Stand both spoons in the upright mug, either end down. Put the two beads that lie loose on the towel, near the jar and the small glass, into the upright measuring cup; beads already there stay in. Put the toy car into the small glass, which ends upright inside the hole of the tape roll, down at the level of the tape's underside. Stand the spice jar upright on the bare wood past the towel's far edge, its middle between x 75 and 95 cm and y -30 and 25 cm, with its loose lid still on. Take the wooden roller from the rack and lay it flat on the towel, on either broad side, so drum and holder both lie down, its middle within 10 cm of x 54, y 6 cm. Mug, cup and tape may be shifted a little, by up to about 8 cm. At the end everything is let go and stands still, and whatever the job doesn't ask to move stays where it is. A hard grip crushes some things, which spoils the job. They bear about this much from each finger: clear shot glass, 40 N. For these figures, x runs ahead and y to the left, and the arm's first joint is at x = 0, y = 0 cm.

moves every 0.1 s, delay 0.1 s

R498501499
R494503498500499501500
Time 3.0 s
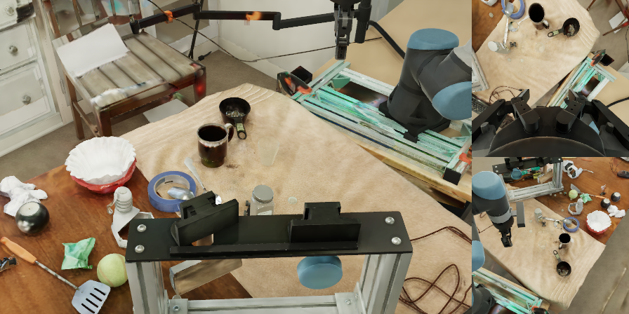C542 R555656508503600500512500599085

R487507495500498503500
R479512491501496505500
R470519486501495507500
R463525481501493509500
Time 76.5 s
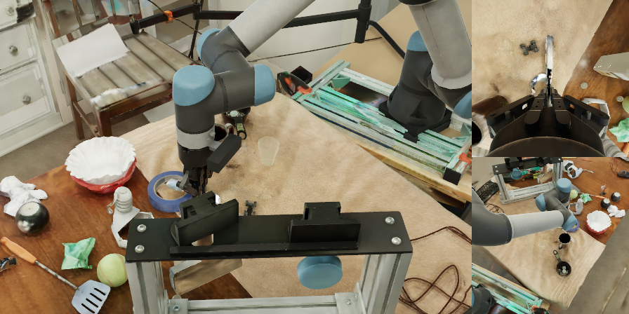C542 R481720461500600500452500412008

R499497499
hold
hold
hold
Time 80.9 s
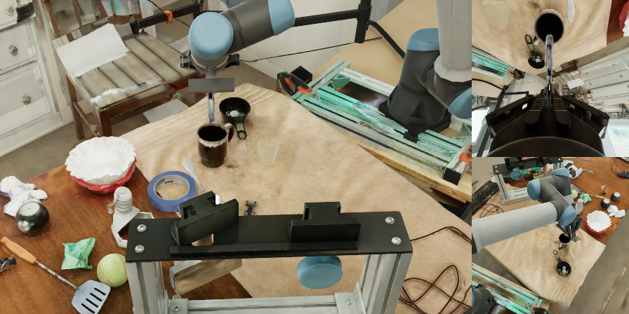C542 R485675518494569572400499492008

R500526490505499500492
R500528489508499500492
R501529488510500499492
R501530487511500499492
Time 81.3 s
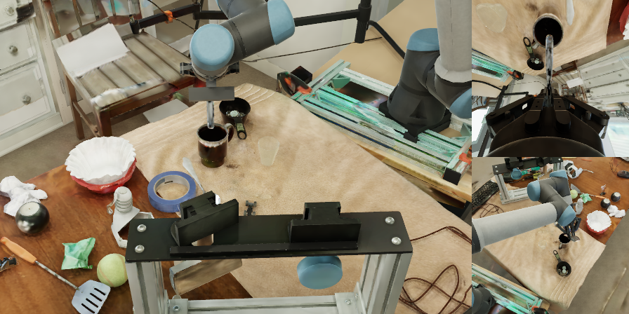C542 R485679517493566574400498492008

R501530487511500499492
R501530488509500499492
R500531490507499499492
R500531492506499499492
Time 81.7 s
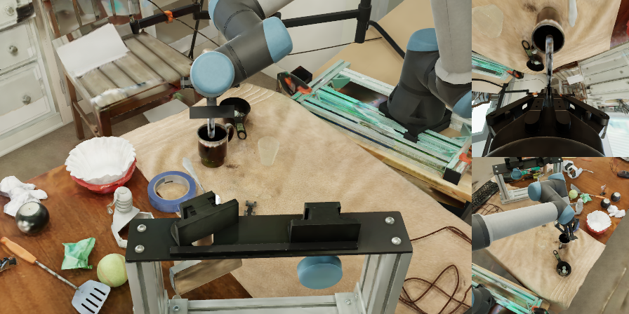C542 R486684515493561579400499493008

R500532493504499499492
R501533493504500499492
R501533494503500499492
R501532494503500499492
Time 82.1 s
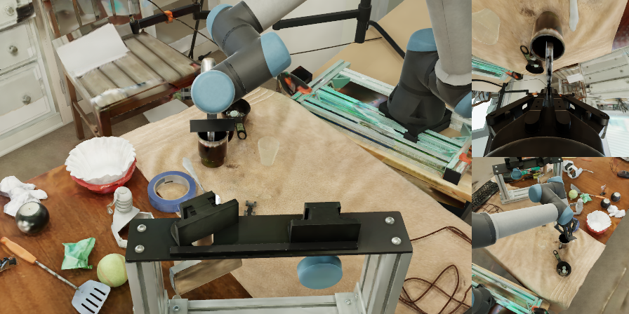C542 R485690513493558581400499492008

R501530495503500499492
R501525496
R501522496
R501517497501499499523
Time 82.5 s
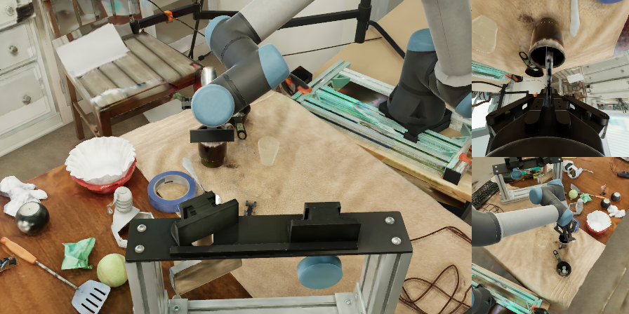C542 R485694512493557582400499493008

R501514498501499498523
R501512498501499498523
R501511498501499498523
R502506494501499498521
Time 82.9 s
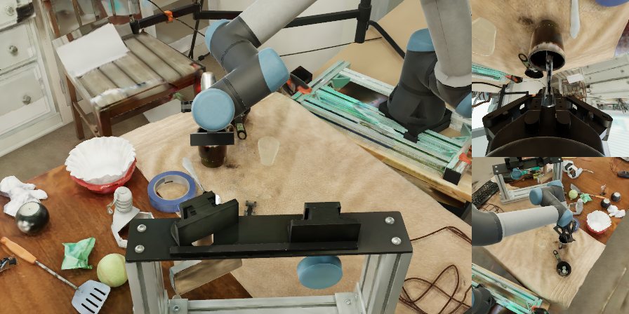C542 R485696512493556582400499492030

R502501490501500498508
R502496486501500499507
R502492483500500499507
R502489482
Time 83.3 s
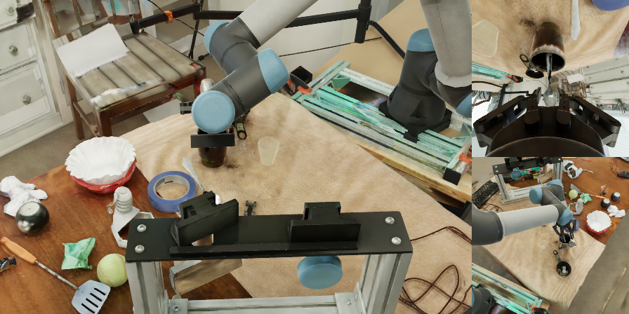C542 R486695510493556583400499492037

R502488481
R502489483
R502492487
R501496491
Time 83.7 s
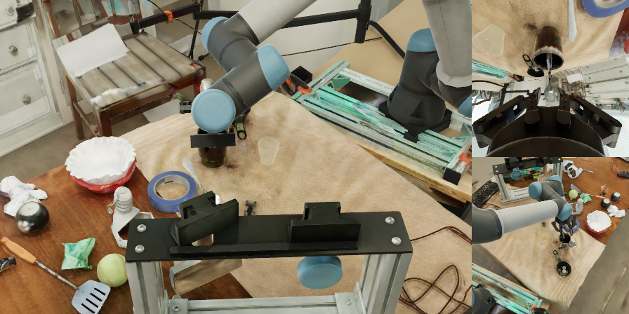C542 R486692507493556582400499492037

R501499494
R500501496
R500502497
R500503498
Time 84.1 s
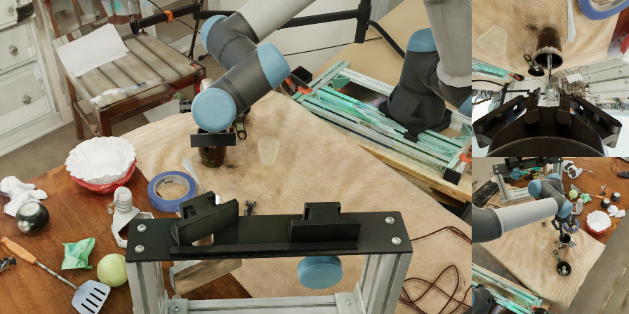C542 R486691505493556582400500492037

R500503498
R500503499
R500503499
R500502500
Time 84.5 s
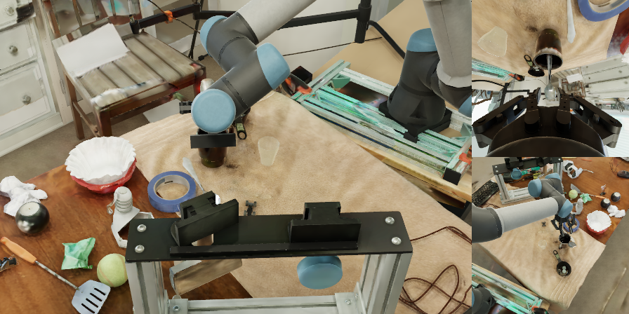C542 R486691505493556582400500492037

hold
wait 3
R502503495498501501500
R508513481493503502500
R517527460486506503500
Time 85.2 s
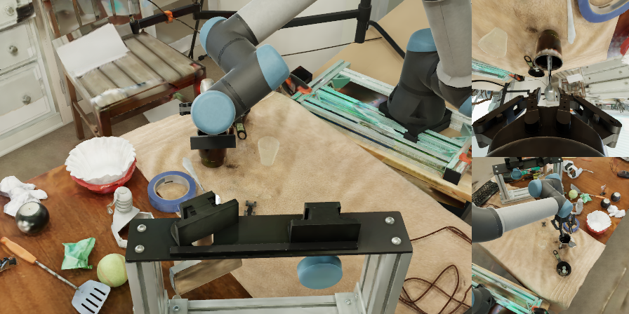C542 R486692504494557582400500492037

R527542435477509504500
R535553411470512504500
R543559391464514503500
R534546410471511502500
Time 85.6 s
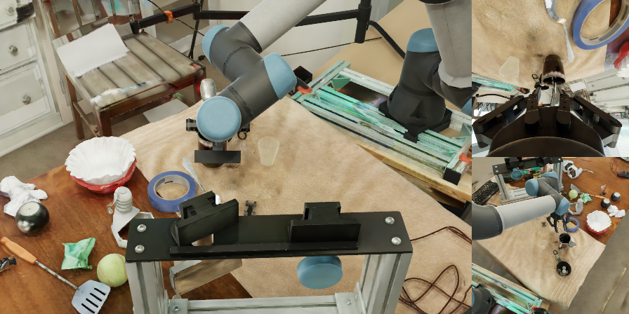C542 R493702488498572570400496501037

R537543404470512501500
R538538405471511499500
R537533408472510499500
R532526422477508498500
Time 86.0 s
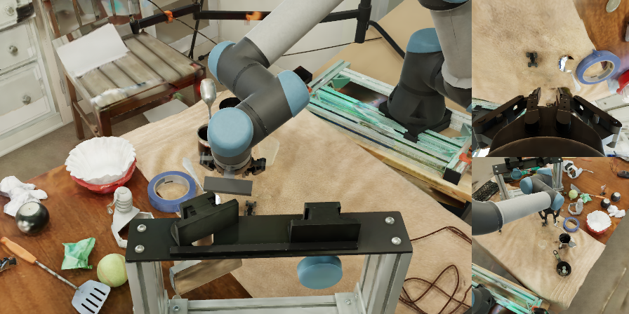C542 R501712468502585552401496510037

R522517445484506499500
R513509466490503499500
R507504482495502500500
R503502491
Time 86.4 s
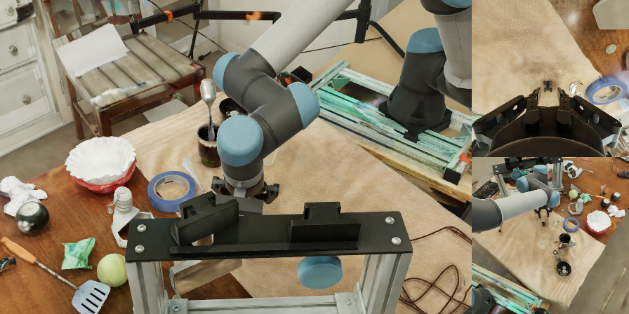C542 R507717453506592538401500516037

R501501496
R500500498
hold
hold
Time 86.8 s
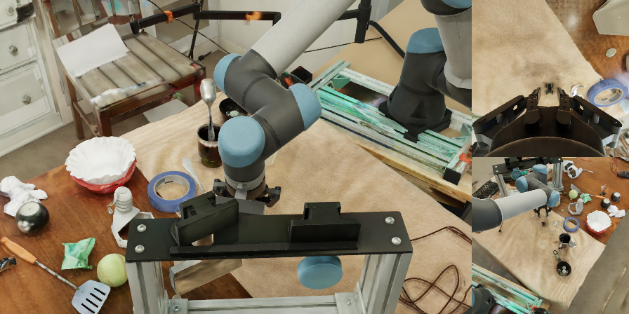C542 R508717451506593537401500517037

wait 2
R500506503
R501511505
R501516507
R502519508500499499500
R501520509
R501519510
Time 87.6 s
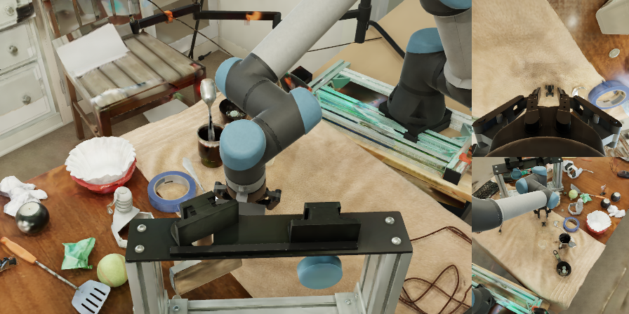C542 R508720452506593537401500517037

R501518510
R501516509
R501514508
R501512507
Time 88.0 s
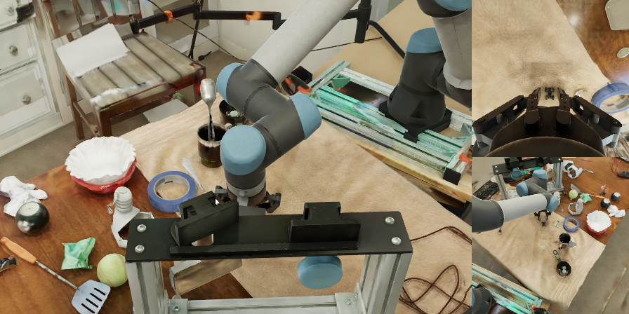C542 R508724454506593536401500516037

R500509506
R500507506
R500505505
R500503504
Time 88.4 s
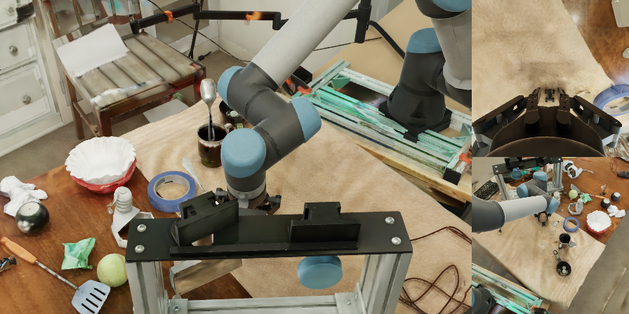C542 R509726454506593536401500516037

R500502504501499500463
R500502504501499500463
R499502504501499500463
R499501503
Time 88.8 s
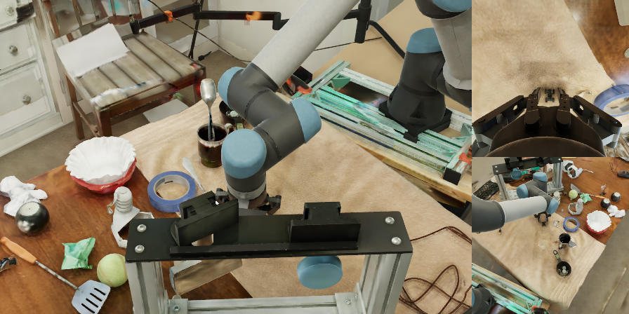C542 R509727455506593537401500515025

R500501502500500500475
R500500501500500500478
R500494501500501500478
R500488501500501500478
R500482501
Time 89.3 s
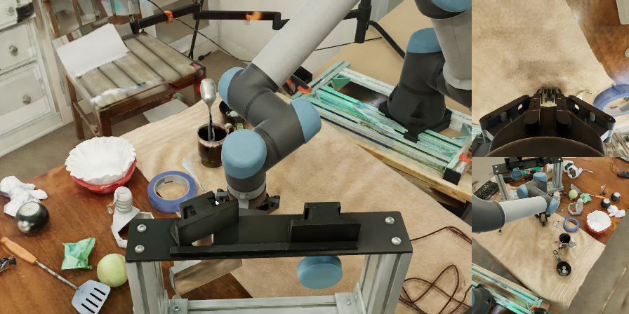C542 R508727455506593537401500515022

R500477500
R499476499
R499479498
R498482497
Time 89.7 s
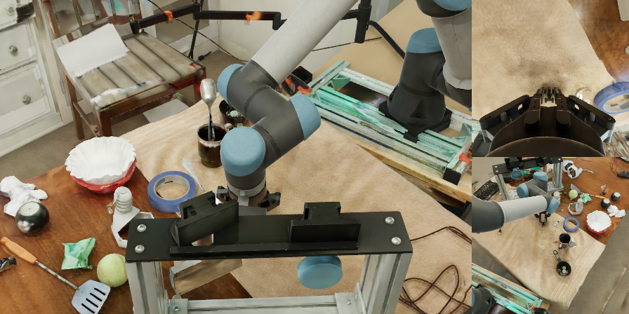C542 R509725456507592538401501515022

R498485497
R498487497
R498488497
R498488497
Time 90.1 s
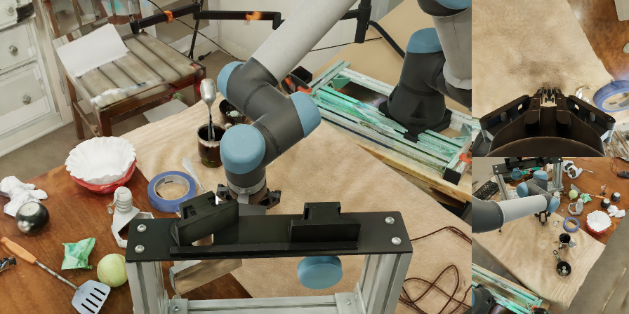C542 R509723456507592538401501515022

R498489497
R499491498
R499495498
R500498499
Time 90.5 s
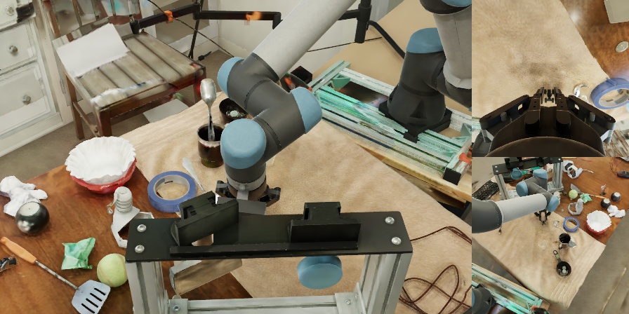C542 R508721456506593537401500516022

hold
R501502500
R501503500
R501503500
R501503500
R501502500
R501502500
R501502500
R501502500
R501502503499500498490
R502499512496501496490
R503496524491502492490
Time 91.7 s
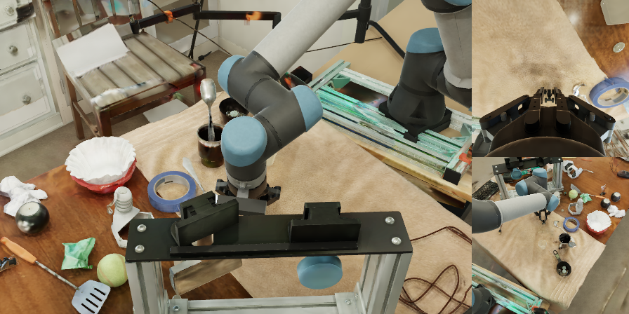C542 R509720455506593536401500516022

R505490539484503488490
R508482551477504485490
R512474560469505484490
R515467564461506485490
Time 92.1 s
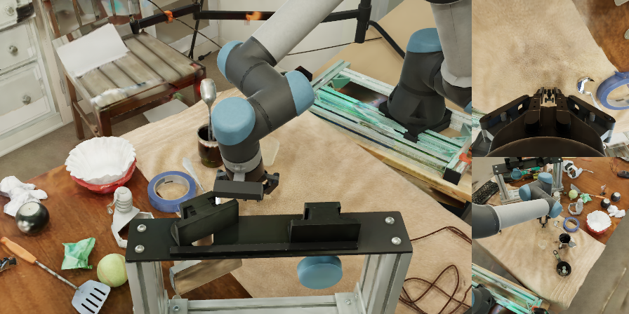C542 R511719465518596523402514517022

R518461564455506488490
R520455561450507493490
R520450557446507500490
R518447551445508508490
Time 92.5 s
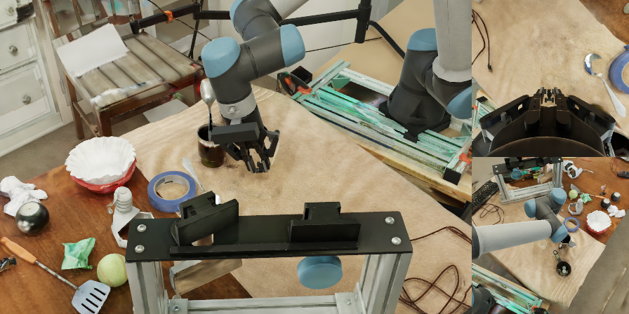C542 R515710480529595486406531514022

R515445546446509515490
R511444540449510522490
R507446536454511526490
R503449532461511528490
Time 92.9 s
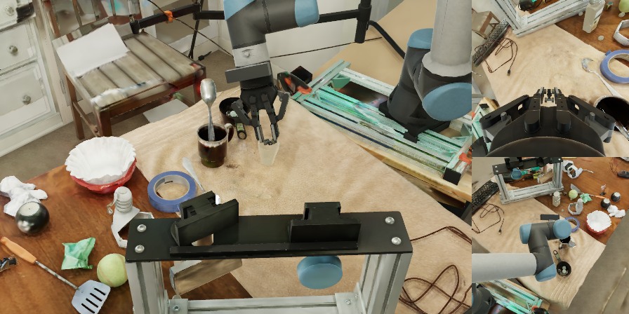C542 R519699489519584448404527508022

R501455528468511528490
R499463523475510525490
R499472518482508520490
R498481512489506514490
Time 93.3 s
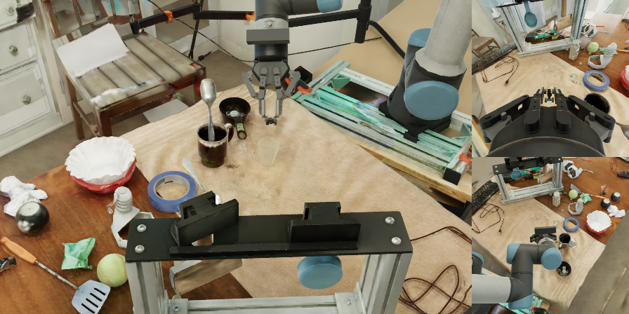C542 R520688496495565424401507512022

R499488508494504508490
R499493505497502505490
R499496503499501503490
R499497502
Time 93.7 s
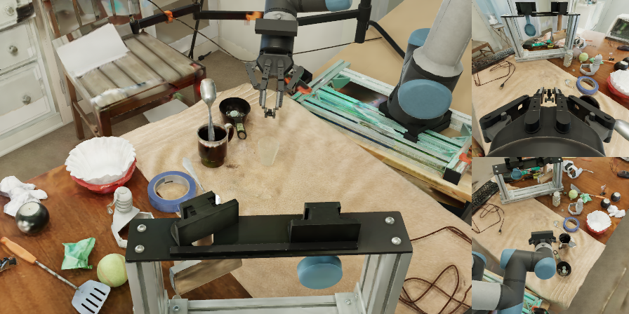C542 R520686498489560421401501515022

R499498502
R499498502
R500499501
R500499501
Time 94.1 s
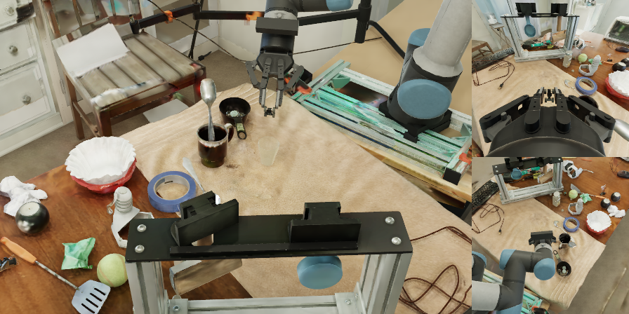C542 R519685498488560421401500515022

hold
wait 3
R500507500
R500513500
R500518500
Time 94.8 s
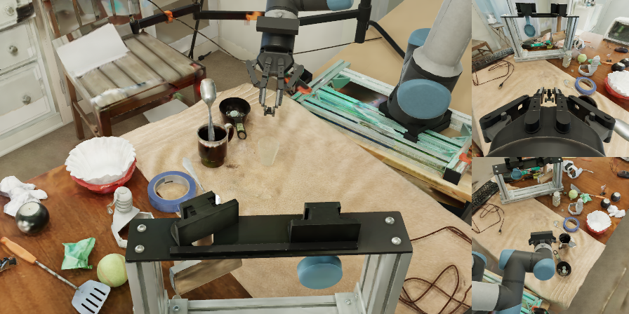C542 R519685499487560421401499515022

R500523500
R500526500
R500528500
R500529500
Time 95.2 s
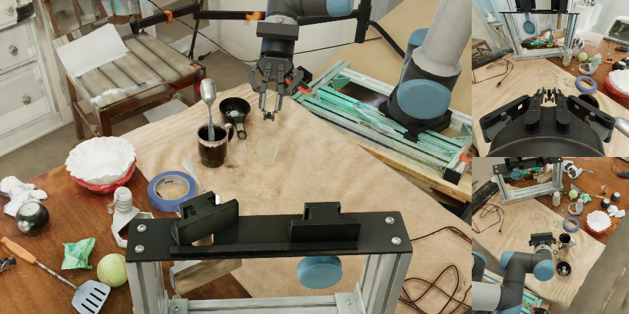C542 R519690499487560421401499515022

R500528500
R501528500
R501528500
R501528500
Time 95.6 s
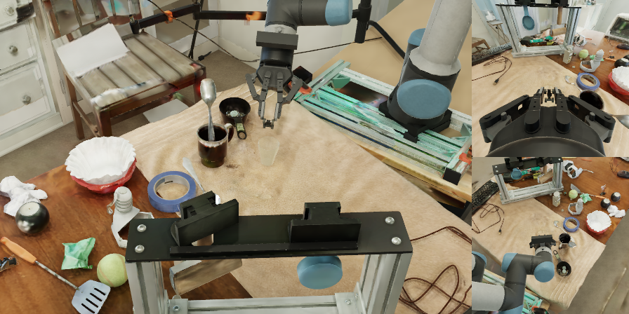C542 R519695499487560421401499515022

R501529500
R500528500
R500527500
R500526500
